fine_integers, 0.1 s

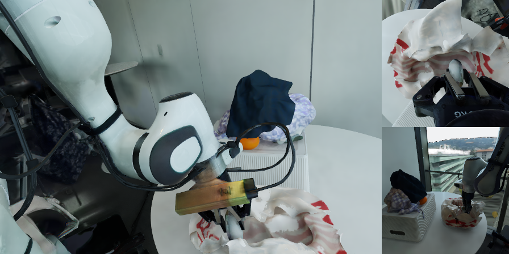R 418 -65 119, 17 -14 -98, -75 62 -22, 40. Camera 192 -399 571, 40 82 -40, 85 -50 -17
41790,-6454,11905,-12917,27455,-3059,4018

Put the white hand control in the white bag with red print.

42561,-7224,9091,-12580,27664,-3110,52
